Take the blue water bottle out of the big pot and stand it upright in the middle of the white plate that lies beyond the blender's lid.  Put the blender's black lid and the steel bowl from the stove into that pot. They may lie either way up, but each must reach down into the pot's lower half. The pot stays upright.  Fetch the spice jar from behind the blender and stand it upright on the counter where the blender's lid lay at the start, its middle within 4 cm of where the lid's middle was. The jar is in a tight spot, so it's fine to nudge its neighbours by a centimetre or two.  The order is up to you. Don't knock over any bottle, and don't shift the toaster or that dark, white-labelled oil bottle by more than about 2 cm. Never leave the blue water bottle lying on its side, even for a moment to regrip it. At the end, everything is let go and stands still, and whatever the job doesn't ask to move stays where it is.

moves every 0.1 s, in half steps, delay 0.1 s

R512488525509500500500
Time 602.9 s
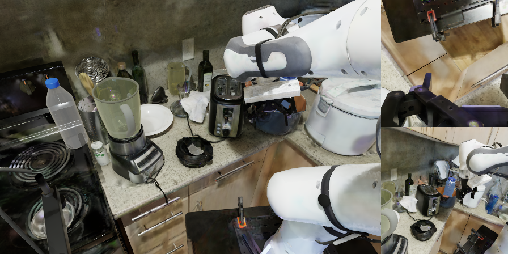C541 R566627392526595484405528515088e573533288

R525476550519500502500
R538464573526500503500
R550456583530500504500
R553452586532498503500
R553452586532496503500
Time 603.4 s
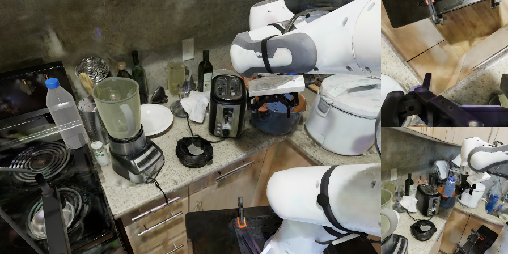C541 R570623401524597494405524519088e573533288

R553454586531496501500
R553454586533496500500
R553456586533496500500
R553458586531496501500
R554458587531496501500
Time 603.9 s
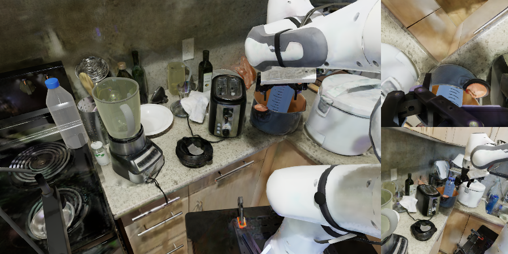C541 R578616417522597515404518524088e572533289

R555460589531496501500
R556462591531496501500
R556464591531496501500
R554466592530496499500
R554466592530496499500
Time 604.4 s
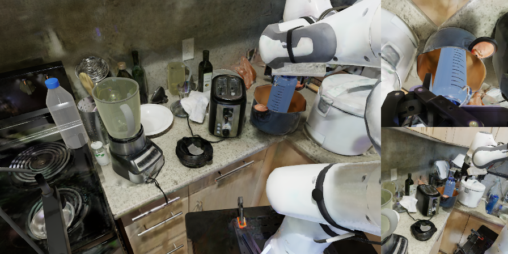C541 R586609432519592535404510526088e572532291

R555468594530496499500
R553470590529496500500
R545478567522498499500
R539480559519498498500
R533482553516498497500
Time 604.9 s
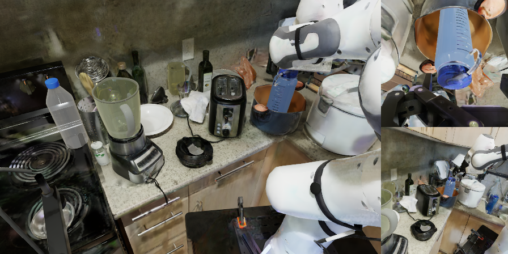C541 R593604447517585551404503527088e573530298

R532482549516496497500
R531484543514496496500
R528486537512498497500
R526488532509498496500
R522488529509498496500
